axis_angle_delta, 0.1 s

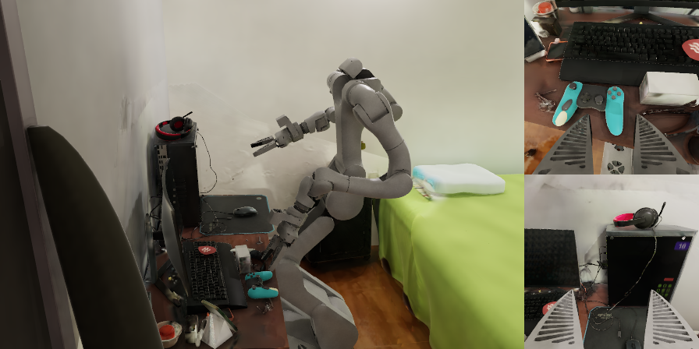R 353 -267 380, 92 -2 -39, -1 -100 3, 119. L 348 236 79, 50 10 -86, 17 -98 -1, 74. Camera 549 1780 1007, -11 -93 -34, -99 11 0

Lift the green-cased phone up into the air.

right gripper: 11.9
left position: -0.6 0.0 1.9; rotation: -0.76 -0.10 -0.65 0.6; gripper: 10.0
